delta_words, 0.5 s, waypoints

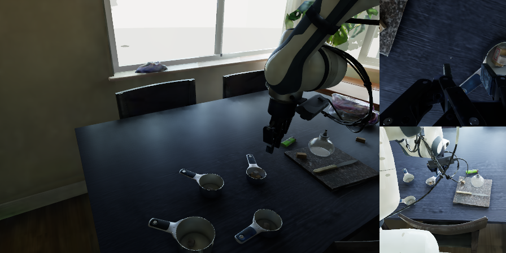R 263 392 634, -2 100 2, -71 0 -71, 41. Camera 483, 0 45 89, 100 0 0

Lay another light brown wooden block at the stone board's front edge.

R right 109 down 4 away 44 tipnear 1 ccw 26 tipright 2 close 1
